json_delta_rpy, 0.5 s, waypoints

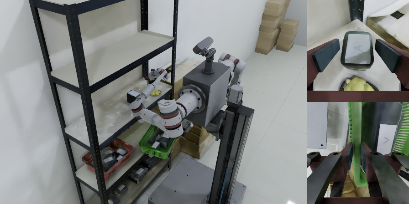R 280 -192 -337, 44 11 -89, 87 21 46, 14. L 577 -245 84, 60 -49 -64, -63 -77 0, 66. Camera -543 1270 1145, 48 -67 -56, -81 -59 0

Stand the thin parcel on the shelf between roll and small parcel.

{"right": {"position": {"x": 0.0, "y": 0.1, "z": 0.0}, "grip": 0.00}, "left": {"position": {"x": -15.2, "y": 12.2, "z": 16.2}, "rotation": {"roll": 0.2, "pitch": 0.1, "yaw": -0.2}, "grip": 0.90}}
